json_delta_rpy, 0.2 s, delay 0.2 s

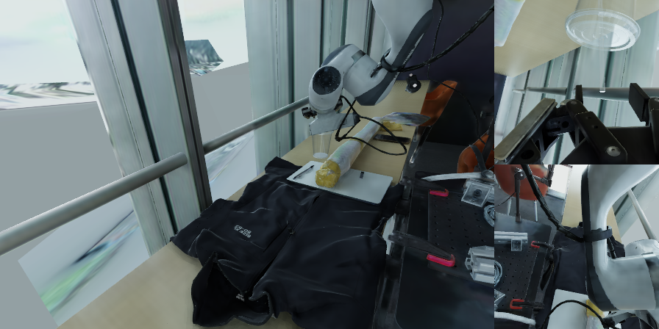R 680 -284 202, 35 -81 -47, 84 49 -22, 51. Camera 328 621 443, 58 -70 -42, -79 -60 -8

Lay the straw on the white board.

{"arm": {"position": {"x": -0.3, "y": -0.4, "z": -0.4}, "rotation": {"roll": -0.1, "pitch": -0.2, "yaw": 0.2}, "grip": 0.56}}
